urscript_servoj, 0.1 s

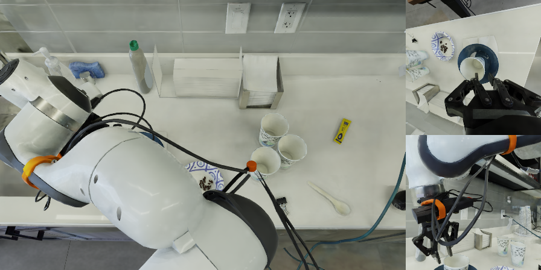R joints 21 31 27 -83 -29 97 54, 529 373 146, 1 -33 -94, 1 95 -33, 32. Camera 204 112 852, 45 1 -89, 2 -100 -1
servoj([0.3612, 0.5486, 0.4647, -1.4503, -0.4981, 1.6995, 0.9420])
rq_move(159)

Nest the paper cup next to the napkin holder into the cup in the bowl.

servoj([0.2695, 0.4358, 0.4700, -1.5051, -0.4507, 1.6706, 0.8072])
